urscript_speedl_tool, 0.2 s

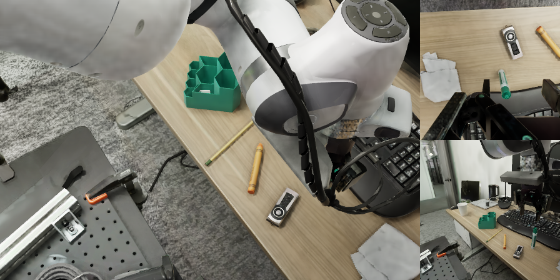R 174 684 360, 2 100 3, -54 -1 84, 67. Camera 886, 0 86 52, 100 0 0

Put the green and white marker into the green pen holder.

speedl(in_tool([-0.120, 0.020, 0.087, 0.02, 0.05, -0.01]), a=5)
rq_move(60)
